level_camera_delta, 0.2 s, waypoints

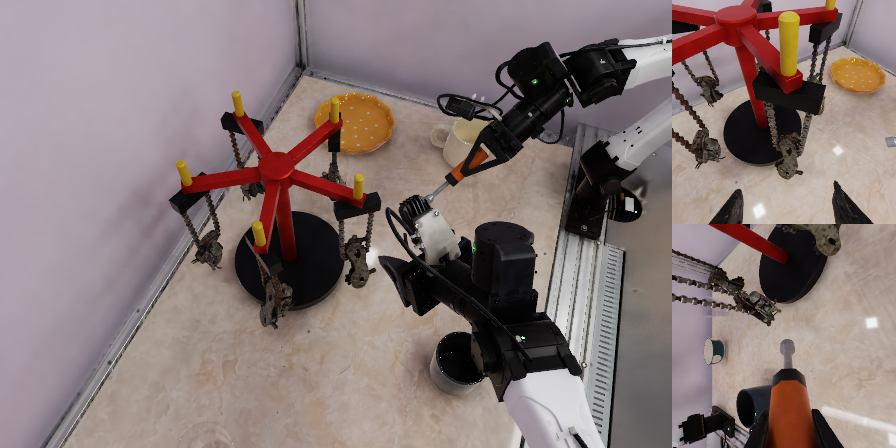R 233 666 557, -69 62 -37, 29 70 65, 24. L 94 603 352, -53 45 72, 80 0 60, 55. Camera 885, 0 83 55, 100 0 0

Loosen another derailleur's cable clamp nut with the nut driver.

R500500500500500500476 L492539501507512505499
